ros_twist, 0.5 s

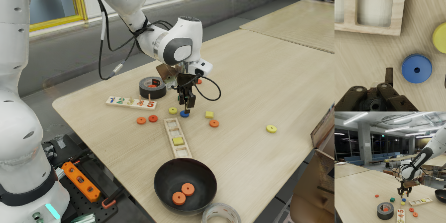R 570 -4 43, -2 0 -100, 43 90 -1, 56. Camera 3 -516 602, 54 58 -61, 74 -68 0

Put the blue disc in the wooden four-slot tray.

twist: {linear: {x: -0.006, y: -0.001, z: -0.024}, angular: {x: 0.00, y: 0.00, z: 0.00}}
gripper: {position: 0.056}
